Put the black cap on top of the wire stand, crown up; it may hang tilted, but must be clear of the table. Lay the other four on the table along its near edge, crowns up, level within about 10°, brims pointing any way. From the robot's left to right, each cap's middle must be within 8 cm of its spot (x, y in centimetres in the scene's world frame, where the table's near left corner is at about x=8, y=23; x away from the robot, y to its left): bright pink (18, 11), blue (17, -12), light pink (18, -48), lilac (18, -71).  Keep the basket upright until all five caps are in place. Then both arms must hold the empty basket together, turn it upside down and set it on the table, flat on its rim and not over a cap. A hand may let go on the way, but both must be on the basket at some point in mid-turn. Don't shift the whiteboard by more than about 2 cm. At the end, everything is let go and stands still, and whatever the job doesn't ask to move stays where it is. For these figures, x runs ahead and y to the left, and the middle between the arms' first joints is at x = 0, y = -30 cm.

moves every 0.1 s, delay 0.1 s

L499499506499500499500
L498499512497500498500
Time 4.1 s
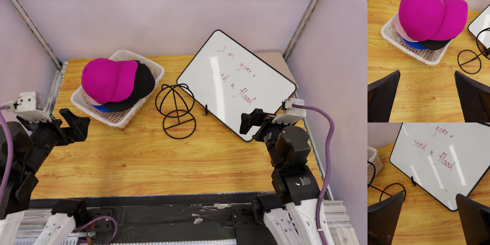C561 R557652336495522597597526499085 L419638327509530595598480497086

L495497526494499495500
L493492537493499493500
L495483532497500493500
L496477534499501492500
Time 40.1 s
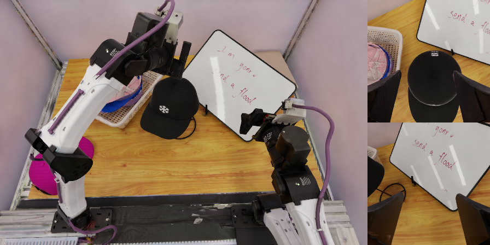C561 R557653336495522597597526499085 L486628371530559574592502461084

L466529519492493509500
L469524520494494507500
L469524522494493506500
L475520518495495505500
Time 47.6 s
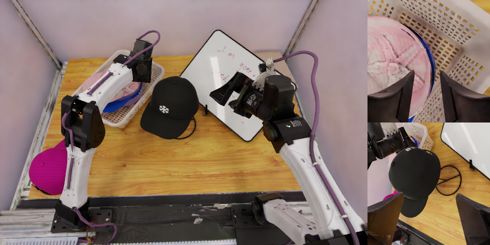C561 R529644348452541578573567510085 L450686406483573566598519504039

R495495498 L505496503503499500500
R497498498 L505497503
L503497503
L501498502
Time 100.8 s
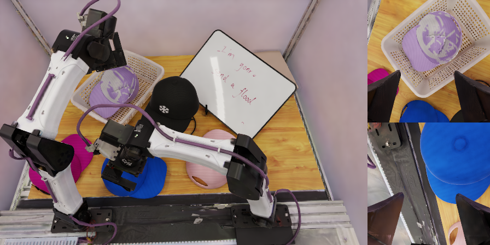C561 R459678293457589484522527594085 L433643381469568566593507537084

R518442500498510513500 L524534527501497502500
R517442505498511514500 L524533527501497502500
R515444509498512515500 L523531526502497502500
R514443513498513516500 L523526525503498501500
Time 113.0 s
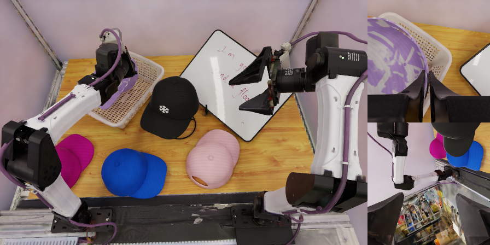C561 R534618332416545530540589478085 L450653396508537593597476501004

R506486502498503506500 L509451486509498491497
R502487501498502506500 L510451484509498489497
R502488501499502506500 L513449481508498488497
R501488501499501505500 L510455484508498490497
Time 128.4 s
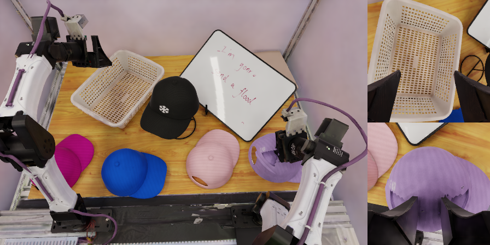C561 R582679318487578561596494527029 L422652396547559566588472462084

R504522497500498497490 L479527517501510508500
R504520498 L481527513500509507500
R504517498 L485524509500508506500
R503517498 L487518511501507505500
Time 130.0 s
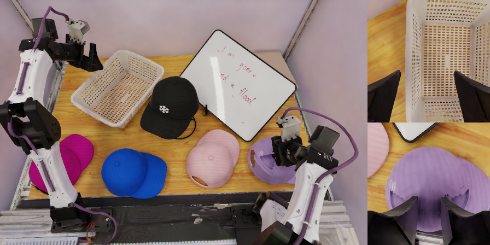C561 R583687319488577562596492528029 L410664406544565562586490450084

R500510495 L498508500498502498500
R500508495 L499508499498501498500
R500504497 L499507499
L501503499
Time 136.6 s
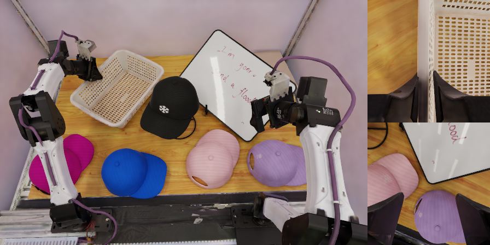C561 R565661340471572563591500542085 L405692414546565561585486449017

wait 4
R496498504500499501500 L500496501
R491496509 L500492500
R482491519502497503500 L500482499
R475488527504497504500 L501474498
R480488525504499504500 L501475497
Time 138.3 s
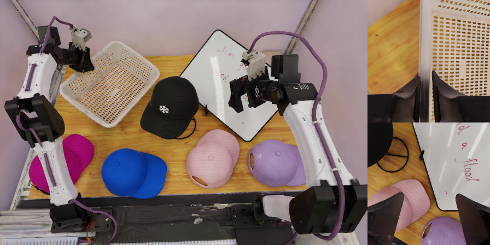C561 R546654357457566562585505553085 L401677414539568563585500447013

R479487531508500504500 L525462493504504494490
R478485532508500504500 L529460495507506495490
R471482538509499505500 L531460496509507497490
R478484531508500504500 L528466496507506495490
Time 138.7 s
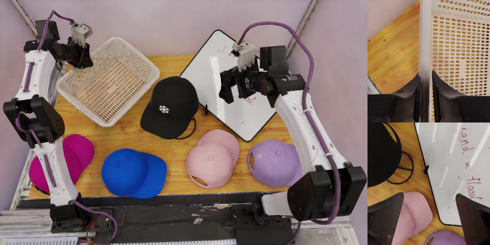C561 R538652365453562563583506556085 L403670414537566565582509444013

R479486531509501504500 L528467497507506495490
R478485532509501505500 L528471499508506496490
R471481538511500505500 L529473500509507498490
R477484532509500505500 L527476500507506496490
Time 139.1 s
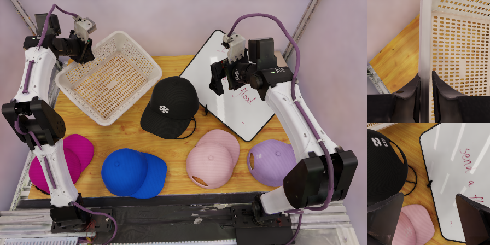C561 R530650372450558564581506558085 L407662414537564568577519440013

R477484531509500505500 L529473499508507496490
R476483532510501505500 L529471499509507497490
R470479538512500505500 L531468500511508499490
R476483530510501505500 L528473499509507497490
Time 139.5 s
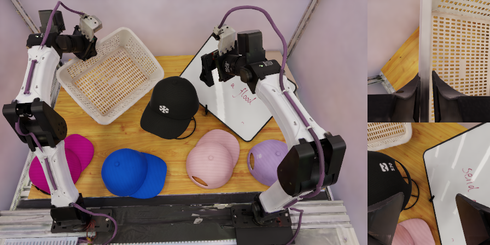C561 R520647381446551566579506560085 L412655415537561571570532436013

R477484531510501505500 L530472498509507497490
R477483532510502505500 L530473498510508497490
R470478538512501506500 L532472498511508498490
R475482530510501505500 L529477498508507496490
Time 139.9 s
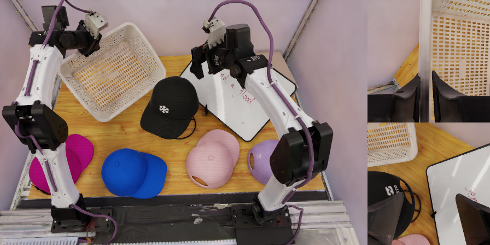C561 R513646388443546568578506562085 L417650415537557573564541435013

R475484528510501506500 L534471497511508498490
R476482529511502506500 L538466496513510500490
R479480528511502506500 L534469496512509499490
R481482524510502505500 L539464494514510500490
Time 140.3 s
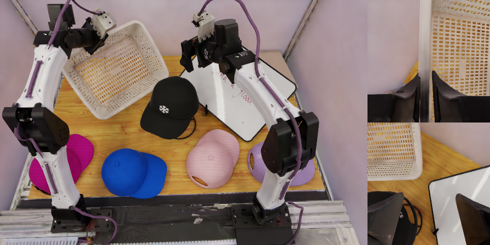C561 R503643396440539570577505564085 L426643415539553575553554435013

R486485519508502504500 L541463493515511501490
R491485516507502504500 L535469494513509500490
R494486513506502503500 L538467493514510500490
R497489509505502503500 L536469493514509500490
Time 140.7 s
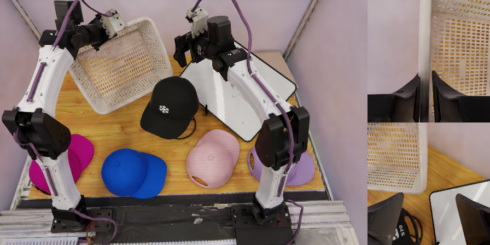C561 R500642399439536571577504564085 L434636413541548577543565437013

R499490507505502502500 L534470493513509500490
R499491506504502502500 L527475495510507497490
R499491506504502502500 L525476496509507496490
R499492506504502502500 L522479496508506496490
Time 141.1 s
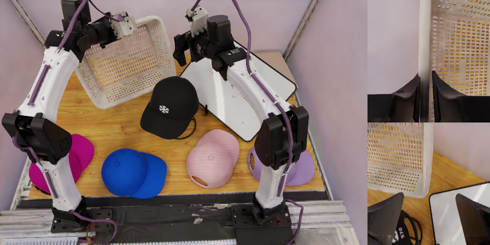C561 R499642400439535571577504564085 L441630411543544579532574441013

R499493505503502502500 L522480495508506496490
R499495504502501501500 L522481495507506495490
R499498502 L522481495507505494490
L519482496506505493490
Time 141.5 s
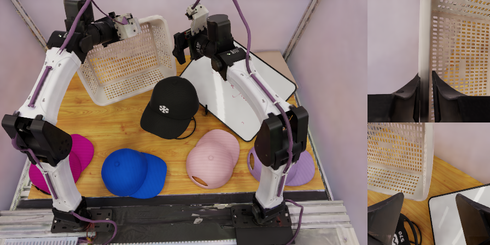C561 R499640401440532573578503563085 L445627411544542579526579444013

L518483497505504493490
L517483496505504493490
L518482496505504493490
L517482496505504492490
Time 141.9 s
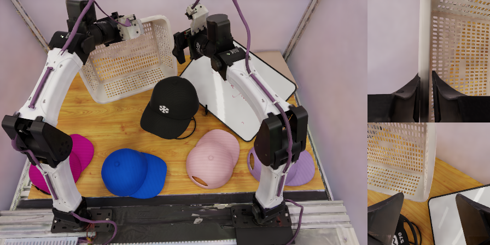C561 R499639401440532573578503562085 L447626410544541580523581446013

L515484497504504492490
L513485498504504491490
L512487498503503491490
L512488498503503491490
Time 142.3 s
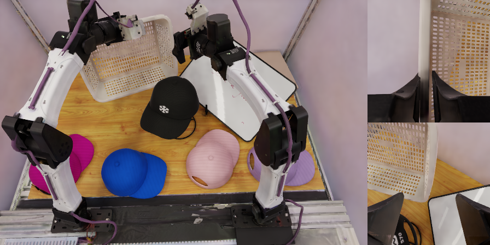C561 R499639401440531574578503562085 L448625410545540580521582447013

L512488498502503490490
L511488498502503491490
L510489499501503492490
L508493499501502494490
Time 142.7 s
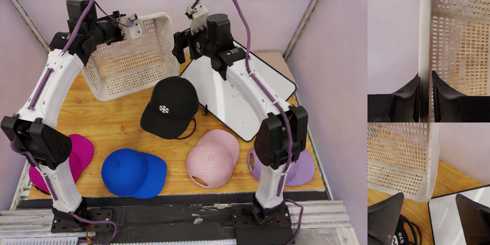C561 R499639401440531573578503562085 L449623410547537580523583449013

L505498499500501496490
L502501499
L500502500
L498502501
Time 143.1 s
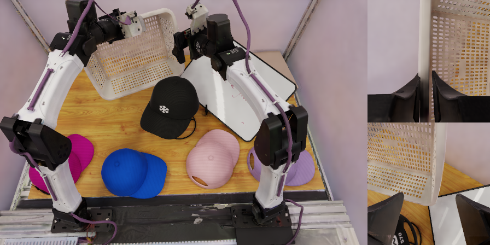C561 R499639401440531573578503562085 L451621409550534580527582449013

L498502501
L498502501
L498502501
L498502501
L498502501
L498502501
L498502501
L499502500
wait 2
L499502500
L499502500
hold
R498501503500500500493
R496504507500501501493
R492508515500501501481
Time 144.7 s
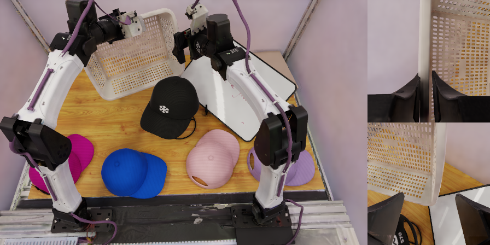C561 R499640401440532573578503563081 L451621409550534580527582449013

R489512521499501500486
R488512527499502501481
R490511526499502501490
R493510521499502501493
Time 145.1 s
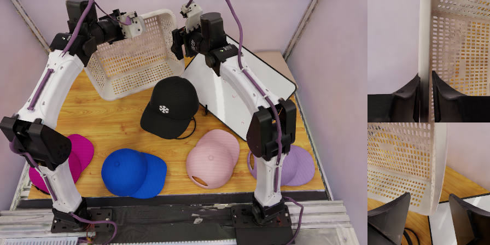C561 R494644409440532573578503563056 L451622409550534580527582449013

R496506514
R497503511
R497502510
R497502510
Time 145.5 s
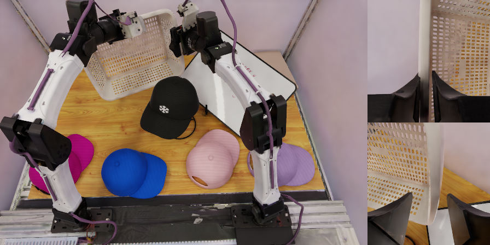C561 R492645413440532573578504563056 L451622409550534580527582449013

R498505509
R499507507
R499506507
R498505508
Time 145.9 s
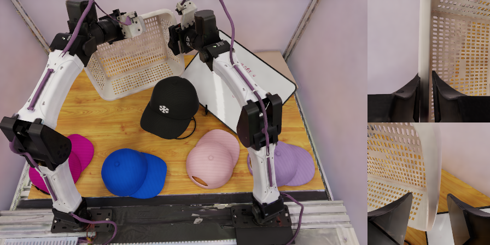C561 R491647416440532573578503563056 L451622409550534580527582449013

R499503507
R500503504
R501503501
R502501500498502500460
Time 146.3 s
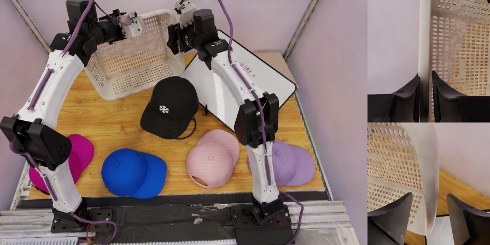C561 R490647418440532573578503563056 L451622409550534580527582449013

R502500500499502500460
R501500500499501500460
R503502501499501500483
R505502502499502500489
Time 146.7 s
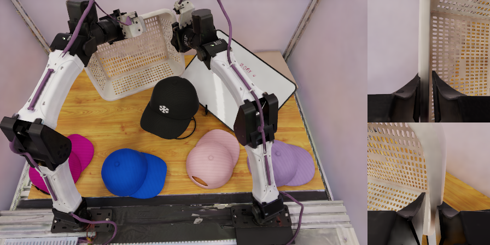C561 R489647417440532573578504563012 L451622409550534580527582449013

R505502502500501500489
R504501502500501500489
R503501502
R502502501
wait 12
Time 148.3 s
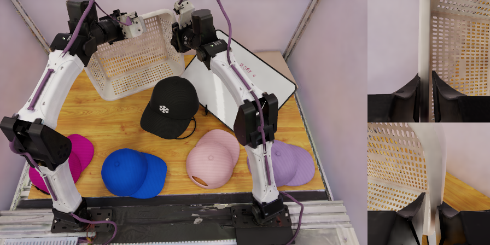C561 R489647417440532573578504563012 L451622409550534580526582449013

hold
R501499500502500501490 L501497497502499501490
R500498500505499502490 L501495493505498502490
R499493499510497504490 L502489486510497505490
R499480499517496506490 L503477479517495506490
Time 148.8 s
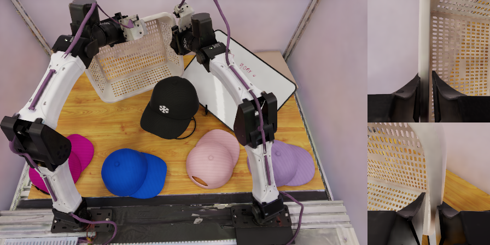C561 R488654417438533571577507564012 L451627408547538580525581447013

R499465501523495509490 L505462475524495507490
R500455503527496510490 L507454475528496508490
R501453506528496510490 L509453477529496508490
R503457506527497510490 L511459479528497508490
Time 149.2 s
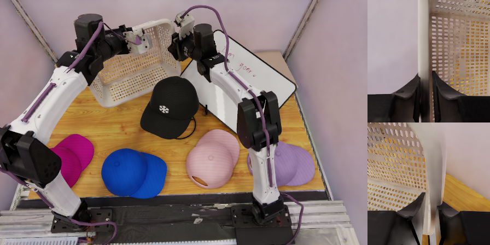C561 R485651415431516570572503570012 L451624400538529588519590462013

R504461506526497510490 L513464479527496508490
R505463505526497510490 L514468479527497508490
R504463505525496510490 L514470479527496508490
R502466505525496511490 L513473479526496509490
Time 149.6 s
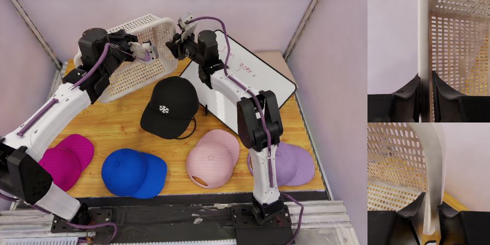C561 R485645416427495568568495573012 L454618393532513594512598482013

R501473505521496510490 L511480483522496508490
R502481505517497509490 L510486487518497507490
R504487504511499506490 L508490493512499504504
R505488503507500504490 L507491497508500502500
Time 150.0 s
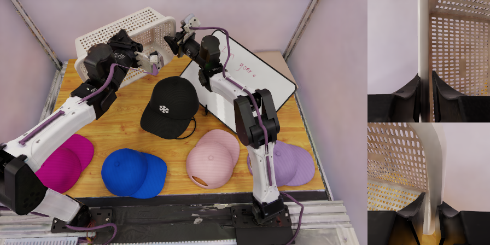C561 R483641417425478562565488575012 L456616389527500596504600499013

R505489502504500502490 L506491498506501501500
R505491502503500502490 L505492499504501500500
R504493502 L505494499504501499500
R503494502 L504495499503501499514
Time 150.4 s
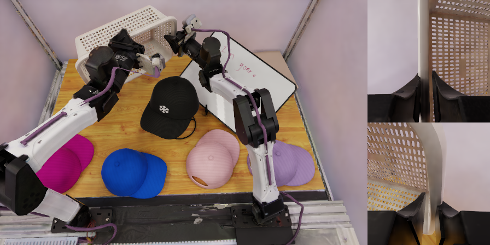C561 R484639417425475562566488574012 L457614389528498596502600501013

R503495502 L504496500503501499509
R502497502 L502498500502501499507
R499495500 L501502501
R498496500 L500503502
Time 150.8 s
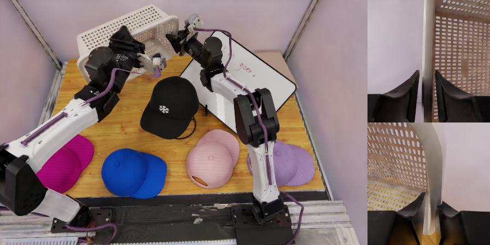C561 R485639417426474562566489574012 L458613388529495596503600504023

R498496500 L500503502
R498496500 L500502502
R498496500 L502504499499500501515
R498496499 L504505496499500501515
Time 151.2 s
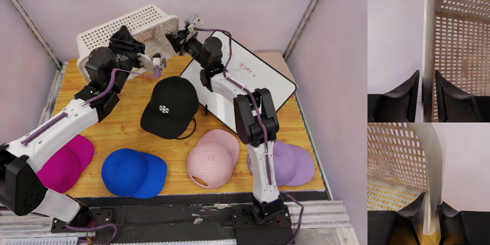C561 R485639418426474562566489574012 L458612388529494596503600505024

R498496499 L509509487498500501519
R498493498 L514514478497500501508
R499491498503500500490 L518508470497499501506
R499488499505501500490 L516502469497498502500
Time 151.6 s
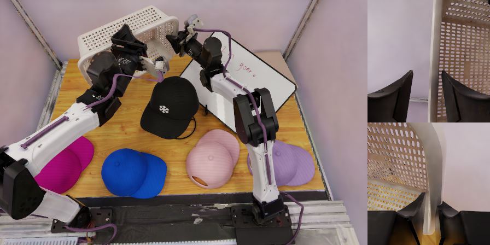C561 R485640418426475562566488574012 L462612382531492595505600507044

R500485500507502501490 L511489475496497502500
R501484501509502501490 L507480480495496503500
R502484501509502501490 L502487490493495504500
R503481502512504501490 L501486499489496504500
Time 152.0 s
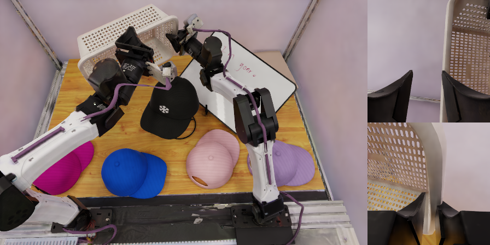C561 R485639419426474562566485573012 L467604374532488594508599510044

R503477503515505502490 L500490505484496504500
R504473504518506502490 L499500514478497502500
R506470505520506502490 L501515521472497500500
R506469504520506502490 L502543528465497500500
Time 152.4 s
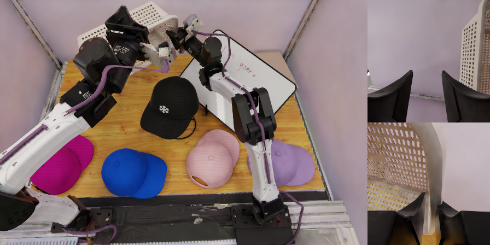C561 R485636420427468561568477570012 L466587372530488595513599509044

R507469503520507502490 L501563532460496501500
R507468503520507503490 L494570528459495500505
R508469503520507503490 L489567521460495498505
R508470503520507503490 L486562512461494496505
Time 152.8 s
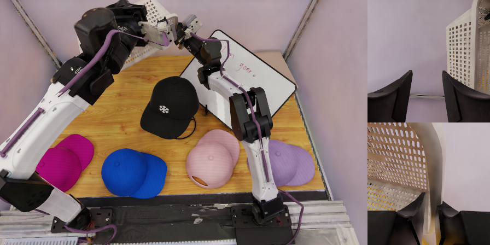C561 R486631422429458557571467563012 L465590380527507596520597487047

R509471503520508503490 L484559506462493495500
R510472503519508503490 L483559502464493495500
R511472504519508503490 L484561498466493497500
R510477502514507503490 L487557497471495500500
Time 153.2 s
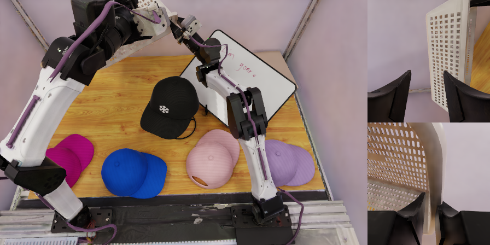C561 R486625424432448552573458554012 L460595382524526594532589467050

R510478502513507503490 L491551497476496501500
R509481501512507503490 L493544497480496502500
R509480502513507503490 L493539498483496502500
R508485501509506503490 L494533500485497503500
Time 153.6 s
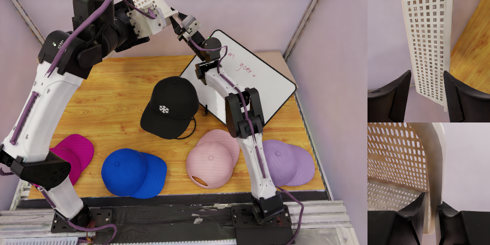C561 R487620425434441547575451545012 L459601381523538590536582456050

R508487502508506503490 L494532501487497503500
R509487503508505503490 L495529502488498503500
R509485503509505503490 L496530502489498504500
R509488503507505503490 L496530502489498504500
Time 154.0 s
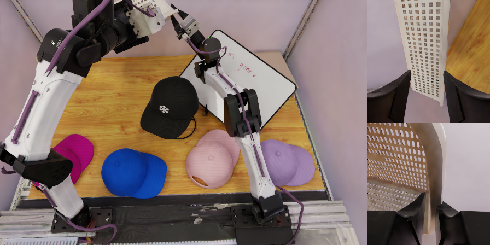C561 R487618425435438544576449540012 L458601381523539589537581455050

R508491502506505502490 L496529502490498504500
R506492501504504502490 L496527502490498504500
R505493500503504502490 L497520500492499503500
R505495500502503502490 L498512498495500502500
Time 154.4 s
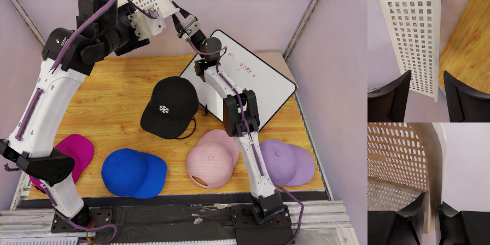C561 R488616426436435542577447536012 L457608382520546586536578449050

R504495500501503502490 L498504496
R504495501501503502490 L498498496
R505495501501503502490 L499497497
R504495500501502503490 L498497498
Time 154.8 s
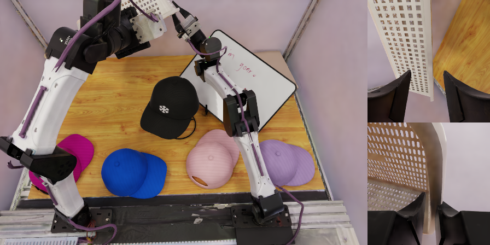C561 R488616426436435542577447535012 L457610382520549585536577447050

R504496500501502503490 L498497498
R503496500 L499497498
R502497500 L499496498
L499494498
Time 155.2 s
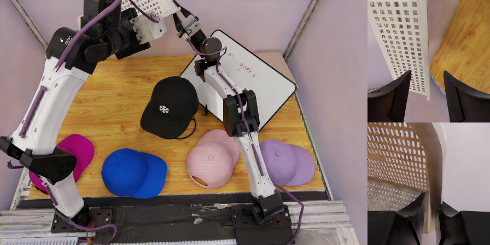C561 R489615426439434543579448533012 L457610382520549585535577447050

L499495499
L500497500
L501499501
L501500502
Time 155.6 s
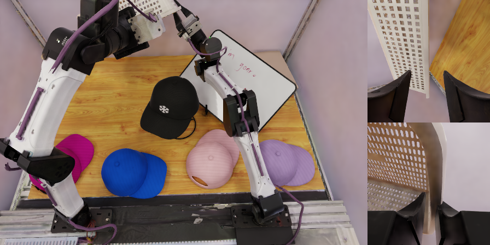C561 R490614426439433543579449533012 L457609381520548585536577447050

R499502501 L501500502
R499503501 L501500502
R499502501 L501500502
R499502500 L501501502
